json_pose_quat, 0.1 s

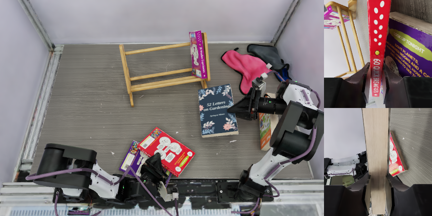R 259 -257 167, 31 90 -29, 1 -31 -95, 22. L 120 17 49, 71 -60 -37, -31 20 -93, 18. Camera -173 -11 966, 49 1 -87, -1 -100 -2
{"right": {"position": [0.259, -0.257, 0.167], "rotation": [0.580, -0.800, 0.089, -0.129], "gripper": 0.022}, "left": {"position": [0.120, 0.017, 0.049], "rotation": [0.224, -0.365, 0.743, -0.514], "gripper": 0.018}}

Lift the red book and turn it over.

{"right": {"position": [0.269, -0.254, 0.170], "rotation": [0.569, -0.803, 0.063, -0.162], "gripper": 0.000}, "left": {"position": [0.120, 0.014, 0.077], "rotation": [0.215, -0.361, 0.740, -0.525], "gripper": 0.000}}
